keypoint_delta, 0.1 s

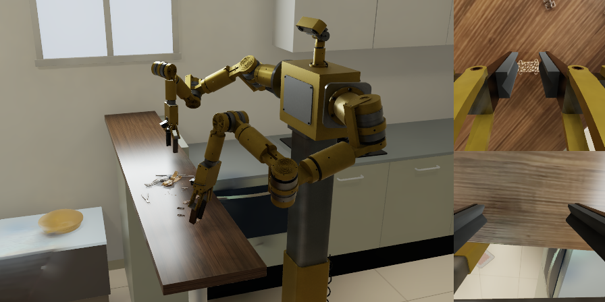R -257 791 2174, -2 100 -2, -39 1 92, 91. L -107 807 1536, -23 96 14, 52 0 86, 25. Camera 835, 0 34 94, 100 0 0

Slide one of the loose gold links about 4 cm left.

R500500500499500500499500500 L505504487496500496502500505
